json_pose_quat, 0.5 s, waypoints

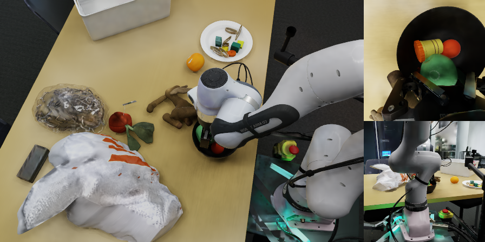R 342 -118 49, -1 0 -100, -3 100 0, 78. Camera 297 360 1074, 13 -44 -89, -96 -26 -1
{"arm": {"position": [0.342, -0.118, 0.049], "rotation": [0.006, 0.014, -1.000, -0.002], "gripper": 0.078}}

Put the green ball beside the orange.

{"arm": {"position": [0.339, -0.142, 0.145], "rotation": [0.000, 0.110, -0.994, 0.000], "gripper": 0.038}}
